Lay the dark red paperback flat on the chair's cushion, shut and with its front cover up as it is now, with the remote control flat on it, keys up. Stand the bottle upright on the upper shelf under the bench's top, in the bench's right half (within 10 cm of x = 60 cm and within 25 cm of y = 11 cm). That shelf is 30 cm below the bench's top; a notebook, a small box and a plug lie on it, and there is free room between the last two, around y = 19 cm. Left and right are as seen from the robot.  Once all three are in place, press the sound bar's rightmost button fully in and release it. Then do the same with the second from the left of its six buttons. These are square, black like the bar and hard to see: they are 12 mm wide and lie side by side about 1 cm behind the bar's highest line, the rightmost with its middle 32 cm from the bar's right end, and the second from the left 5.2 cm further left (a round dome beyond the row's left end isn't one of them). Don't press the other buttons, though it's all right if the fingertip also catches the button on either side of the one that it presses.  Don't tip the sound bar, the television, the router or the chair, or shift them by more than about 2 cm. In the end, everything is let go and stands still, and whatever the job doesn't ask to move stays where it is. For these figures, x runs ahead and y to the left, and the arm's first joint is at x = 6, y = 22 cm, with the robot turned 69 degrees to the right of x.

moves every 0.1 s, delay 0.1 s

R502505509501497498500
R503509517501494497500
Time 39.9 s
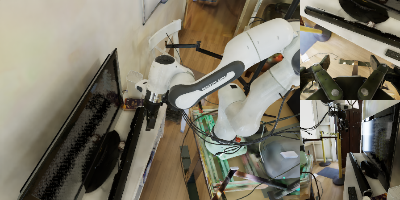C552 R496702373479596483486514598089e621599384

R507518533502489494500
R510525547504486491500
R514532563504481489500
R516535574504477488500
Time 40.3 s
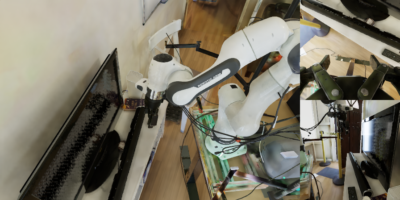C552 R499708383486598483475513596089e618598386

R518536582503474488500
R520535585502473488500
R523533586501473490500
R525532586500472491500
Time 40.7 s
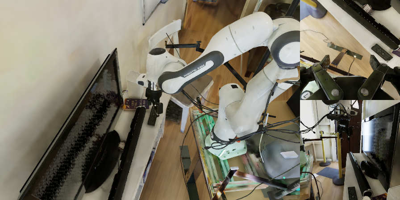C552 R508720409500598482450516585089e607596389

R529529586500471493500
R532527586499471495500
R535523586498471497500
R538521586498470499500
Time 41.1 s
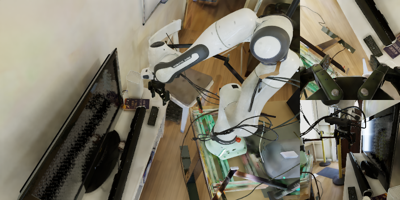C552 R516727429506598481431518570089e597596391

R540517584498470501500
R541515582498470504500
R540512578498470506500
R540511577499471508500
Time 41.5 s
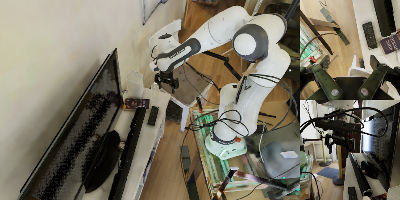C552 R530732453508598481412516546089e589596394

R536509570501473507500
R533508564503475507500
R524506549503480505500
R518505538503485503500
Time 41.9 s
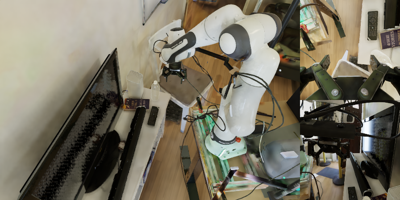C552 R541734470504599483403507523089e583597396

R509503525502491501500
R503502516501495501500
R500501510
R500501508
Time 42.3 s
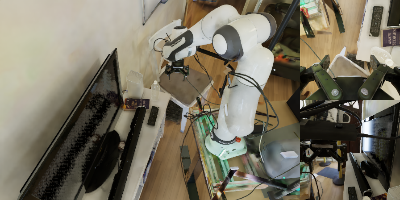C552 R544735475504599484401506516089e579598397

R500500507
R499500507
R500500507
R500500505
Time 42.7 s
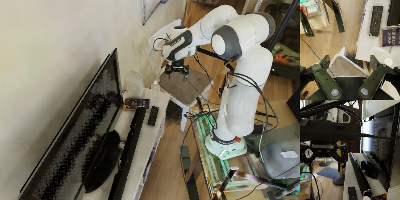C552 R544735476503599485401506515089e578599397

R500501503
hold
hold
hold
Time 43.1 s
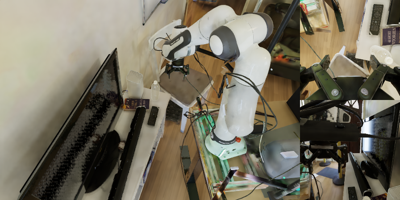C552 R544735477504599485401506515089e577599398

hold
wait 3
R499501499502496496500
R499502499503492493500
R498505501506485486500
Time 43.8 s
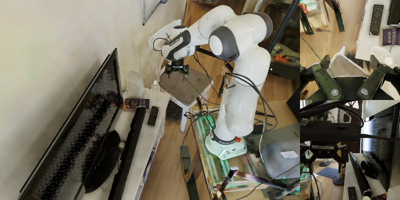C552 R543735476505599485401507512089e576599397

R497508502508480481500
R495512504512474475500
R493514505514470471500
R492516507516467469500
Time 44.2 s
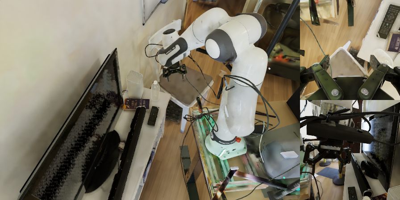C552 R542738476530595500406530483089e568601395

R491516509517465469500
R490516512517463469500
R489515513517462470500
R488516513516462470500
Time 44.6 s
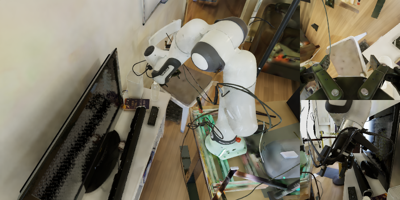C552 R539743477550583525428556459089e555606390

R487516513516461471500
R485517513515460472500
R484518512514459473500
R483518510513459473500
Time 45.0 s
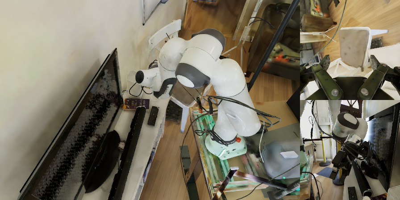C552 R535749480554559559475579444089e539617380

R482519509512459474500
R481519508510458474500e462550456
R480519507509458474500e466553456
R479519505507458473500
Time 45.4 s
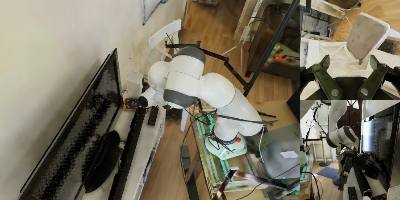C552 R530756481538541583522583449089e528631369

R478519503506459473500
R478519502504459471500
R477518501504460471500
R477517501503461469500
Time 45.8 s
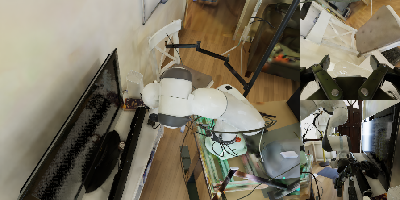C552 R526762481516532593560572465089e522643361

R476516501503461468500
R476514502502463467500
R477513502502464466500
R477511501502466467500
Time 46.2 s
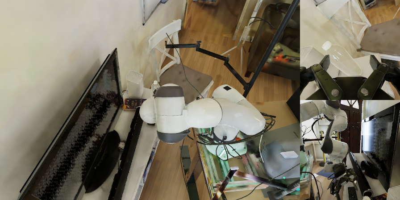C552 R522769482489531594592540497089e519656354

R477510500502467466500
R479507499502471470500
R481505499502475473500
R483502499502480479500
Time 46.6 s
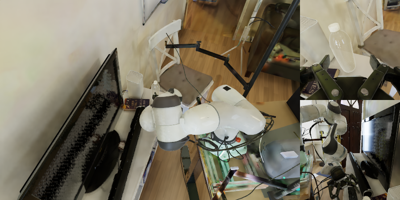C552 R519773482477536590597513520089e518663351

R485499498501484484500
R487496498501488490500
R488494498501492495500
R489492498501494497500
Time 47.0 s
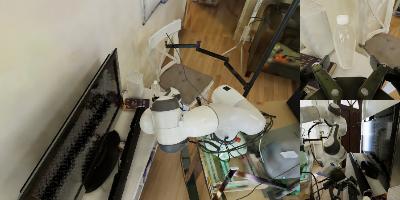C552 R518774482472539588596501529089e518665350

R489492498501495498500
R490492498500496499500
R490492498500496499500
R492492499500497500500
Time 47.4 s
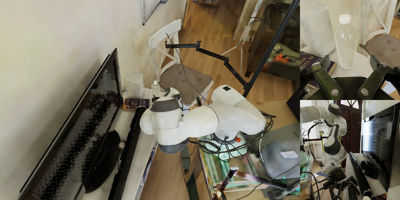C552 R516774482471539587595499532089e518665350

R495493500
R498495500
R501497500
R503499500
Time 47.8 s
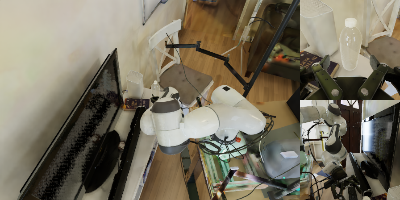C552 R515773482469539587594499534089e519665349

R503499499
R502500499
hold
hold
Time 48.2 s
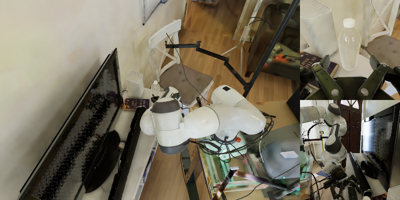C552 R515773482469539587594500533089e519665349

hold
R497502507
R494504516
R490506525
R489510534
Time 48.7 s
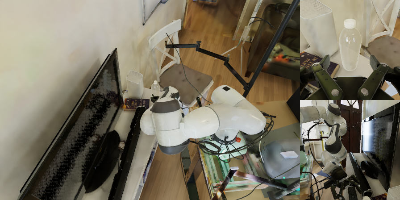C552 R513772484468539586594500534089e518666352

R488512540
R489514543
R490514538
R492514531
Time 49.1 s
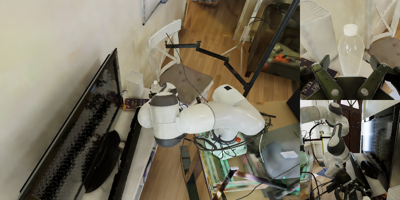C552 R511773492469539586594501534089e516667358

R495512521
R497511513
R498509508
R499509506
